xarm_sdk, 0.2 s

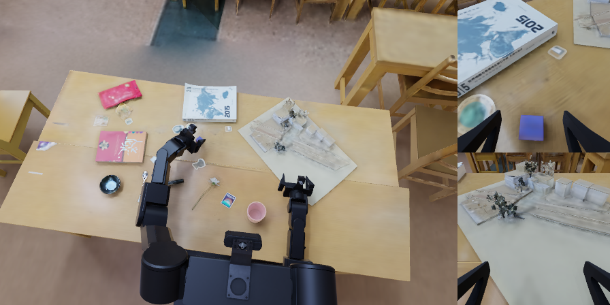R 441 -239 77, 93 -2 -36, -2 -100 0, 99. L 607 221 65, 67 -50 -55, -60 -80 -1, 64. Camera 15 37 1250, 40 2 -91, 10 -100 2
right.set_servo_cartesian([441.4, -238.5, 77.4, 179.9, -68.8, -1.2])
right.set_gripper_position(844)
left.set_servo_cartesian([607.4, 221.0, 64.9, -178.9, -56.9, -38.1])
left.set_gripper_position(541)

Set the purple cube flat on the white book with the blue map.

right.set_gripper_position(843)
left.set_servo_cartesian([614.7, 222.0, 65.2, -179.3, -56.2, -38.5])
left.set_gripper_position(551)
